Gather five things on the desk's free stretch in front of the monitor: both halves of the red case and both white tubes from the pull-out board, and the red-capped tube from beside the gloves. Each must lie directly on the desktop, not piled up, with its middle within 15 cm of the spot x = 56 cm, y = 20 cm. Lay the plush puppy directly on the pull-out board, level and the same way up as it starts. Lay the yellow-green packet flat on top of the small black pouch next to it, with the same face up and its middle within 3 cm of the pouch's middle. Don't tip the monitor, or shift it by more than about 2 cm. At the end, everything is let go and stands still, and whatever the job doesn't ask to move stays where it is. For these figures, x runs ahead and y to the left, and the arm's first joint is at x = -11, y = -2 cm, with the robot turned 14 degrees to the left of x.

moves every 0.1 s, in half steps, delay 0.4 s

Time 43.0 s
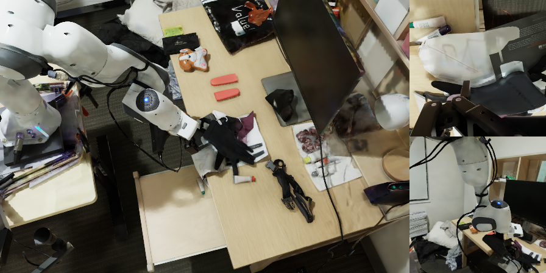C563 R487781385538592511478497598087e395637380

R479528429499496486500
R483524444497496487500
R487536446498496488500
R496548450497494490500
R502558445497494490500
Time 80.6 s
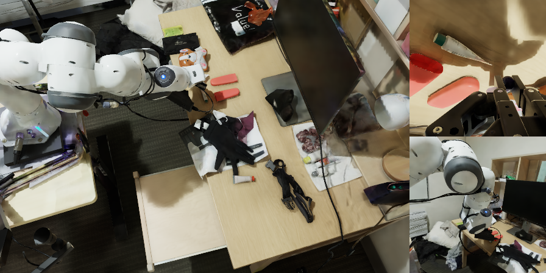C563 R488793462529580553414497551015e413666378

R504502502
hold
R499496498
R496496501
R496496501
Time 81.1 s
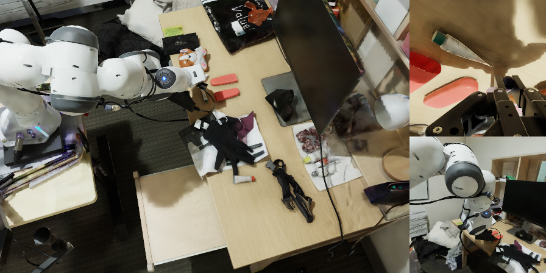C563 R488795463529579554413499548015e414668378

R494498502
R496498501
R496500498
R496500498
hold
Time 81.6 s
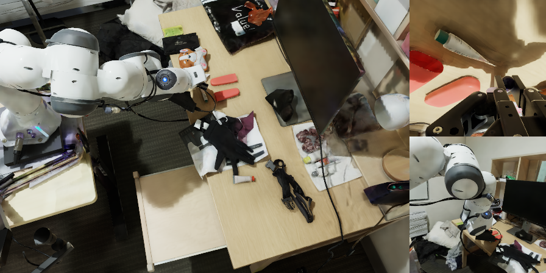C563 R489795463529578555412499548015e414669377

hold
hold
R499498498500502500521
R499498498500502500521
R497472500489502506520
R497446500480502511519
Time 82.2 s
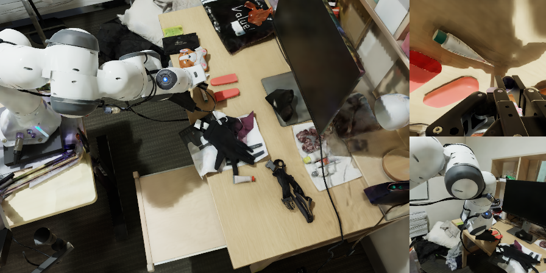C563 R489795463529579555412499548015e414669377

R495424507468512518509
R497408515461522521500
R494412525459534523500
R495418535461542521500
R492434538467548519500
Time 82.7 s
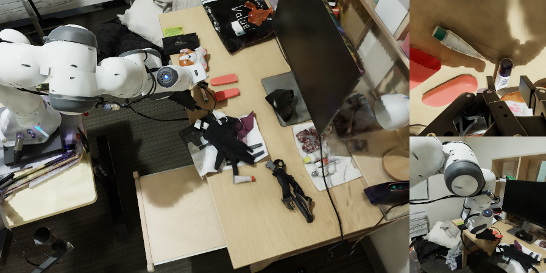C563 R488793463526581553412498547035e412665381

R494450538473552517500
R497468541477554516540
R499482544481556515540
R502492550484556515540
R503496554487558516540
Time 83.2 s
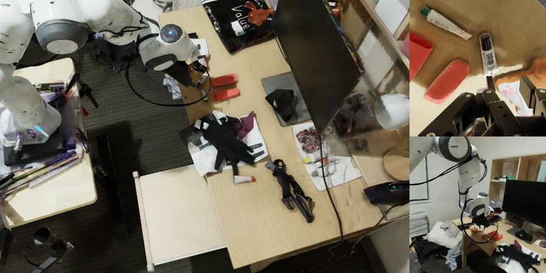C563 R486782470520594529422497563035e405644408

R504496559490558516531
R505498560493556516522
R506504562493554516513
R506510559494550515500
R510514554496542511500
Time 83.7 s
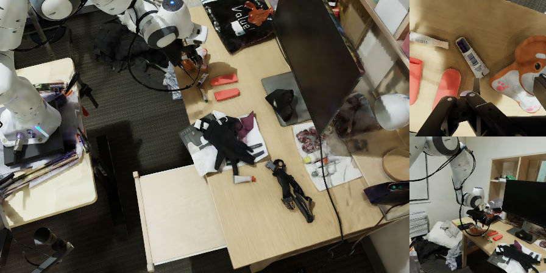C563 R483780477515598511446499584070e397640428

R510514548498536510500
R511514542498530510500
R509512539499526508500
R509510539498524507500
R506510533498518504500
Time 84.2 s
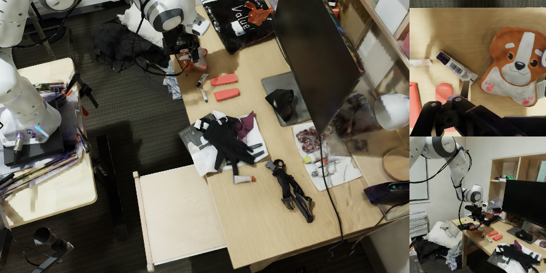C563 R481778485507600503473499596087e396643436

R506510533498518504500
R505510535499520506500
R505510535501518504500
R507508531500514503500
R506508526501510502500
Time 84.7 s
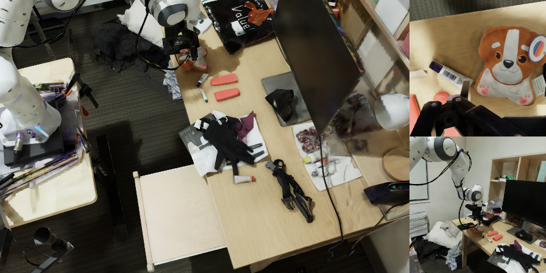C563 R481779488502600501485500599087e397645438

R505508522500506500500
R505508519e496514524
R505508519
R503506520
R503506520
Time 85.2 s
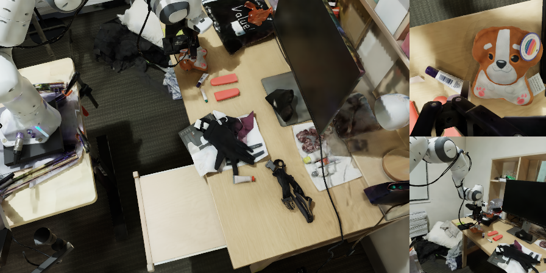C563 R481779490500600501491499600087e397647439

R503506513
R504504505
R503502497
R502500496
hold
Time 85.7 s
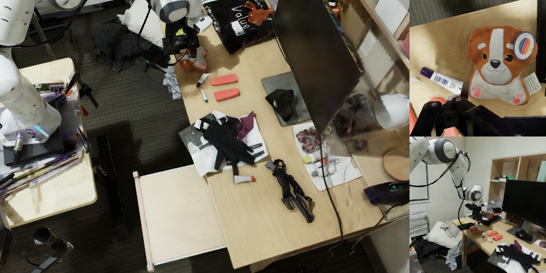C563 R482780493500600501493499600087e396648442

hold
hold
hold
hold
hold
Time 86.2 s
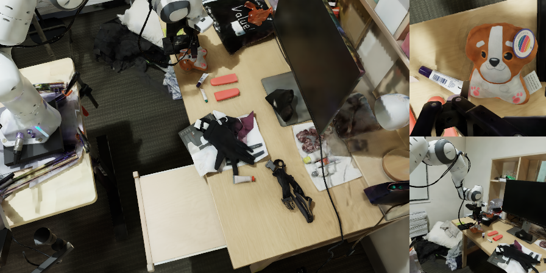C563 R482781493500600500493500600087e397649443

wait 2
R498514501501504502500
R500530503
R500546503
R503556503500504500500
R508560507
R512560508
R513544510
R515538509
R515534509503500495500
R513530507503500495500
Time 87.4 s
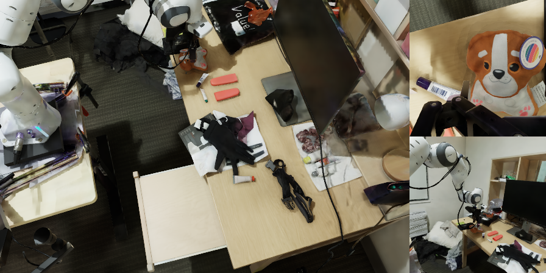C563 R481788492498600499495501600087e398652444

R512530506
R512528506
R512528506
R512524506
R511524504
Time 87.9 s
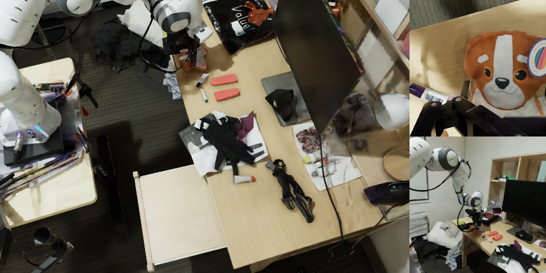C563 R481794492499600499496501600087e400656445

R513524503
R511520504
R514514504
R512512506
R512510506
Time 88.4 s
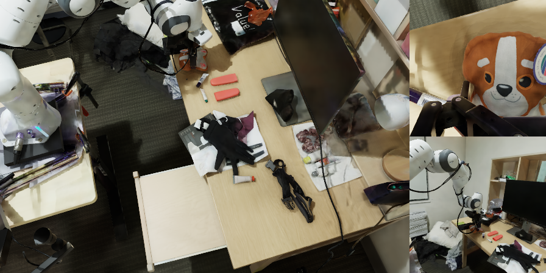C563 R481797491499600499496501600087e401658446

R512508506
R512508506
R511508504
R507506502
R504504502
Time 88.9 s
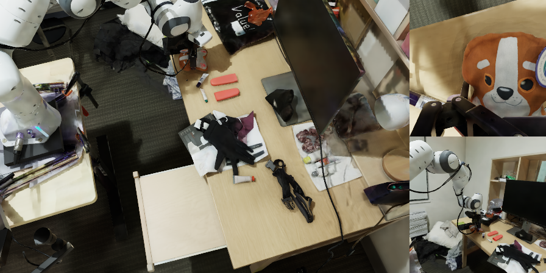C563 R481798491499600499496501600087e401659446

hold
hold
hold
hold
hold
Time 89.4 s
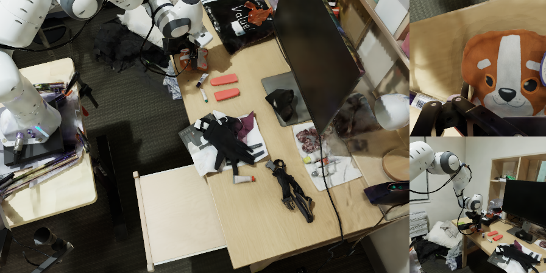C563 R482800492501600500496500600087e402661446

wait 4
R499498498500500500479
R499498498500500500479
R499498498500500500482
R497500497500500500486
R497500497500500500486
R497500497500500500486
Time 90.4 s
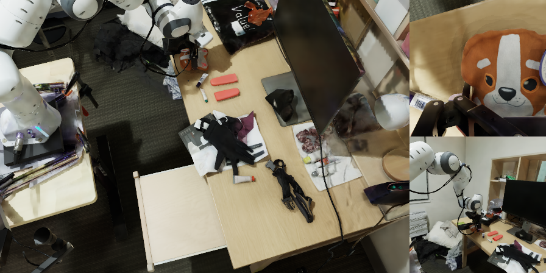C563 R483799492501600501496499600082e402661446

R496500498
R497500497
hold
hold
hold
hold
hold
hold
R496498498
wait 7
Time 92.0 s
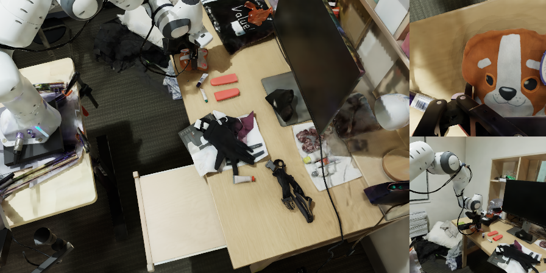C563 R482800492501600501496499600080e402660446

R501474502
R501448502
R502406493
R499372483
R492366442
R486374406
R481414384
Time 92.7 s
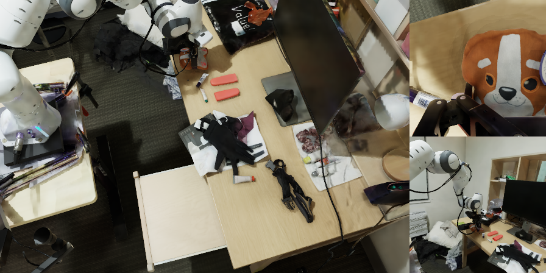C563 R483797492501600501496499600080e401658445

R479452381
R478478387
R483492421
R490494426
R495494427
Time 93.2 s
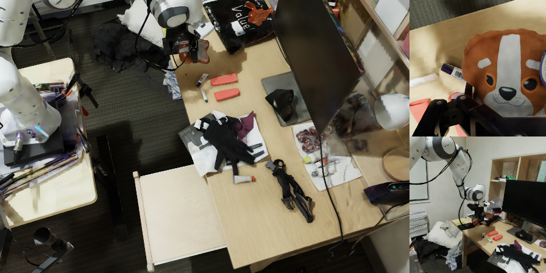C563 R484778484502600502497498600080e396644438

R498492417
R500490430
R501488428
R501488425
R500490418
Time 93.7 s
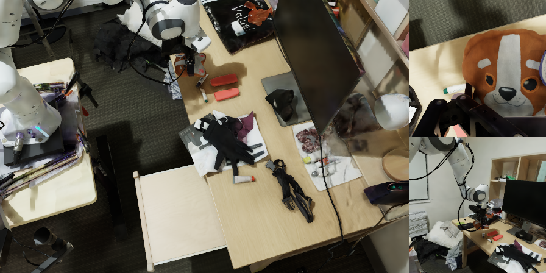C563 R480776464500600500496500600080e393637430

R502490432
R502490429
R502490426
R503490418502498499490
R506488431
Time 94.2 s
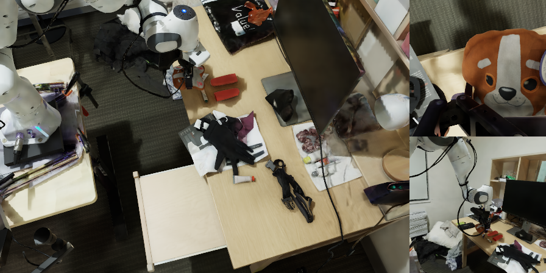C563 R478776448499600500496500600080e392634425

R506488428
R507488425
R508490417
R507490433
R509490428
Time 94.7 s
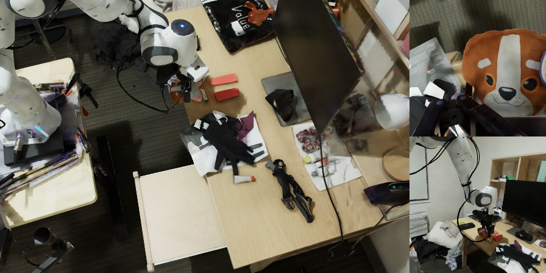C563 R477776435499600501496499600080e392632419

R508490427
R508490417
R509490431
R511490427
R510490423
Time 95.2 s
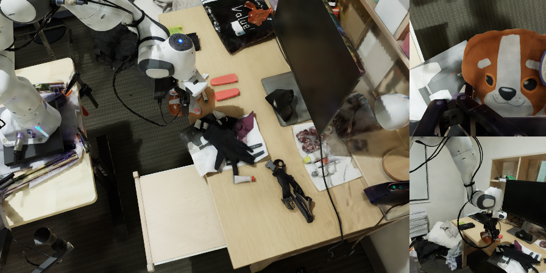C563 R476776419498600501496499600080e391631414

R511490414
R512490429
R512490426
R511490424
R511490414
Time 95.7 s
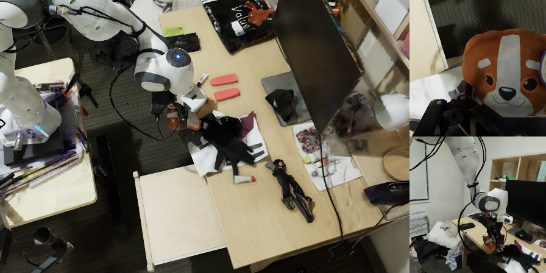C563 R474777404498600501496499600080e391630409

R512490429
R513490423
R513492420
R513492410
R515492426
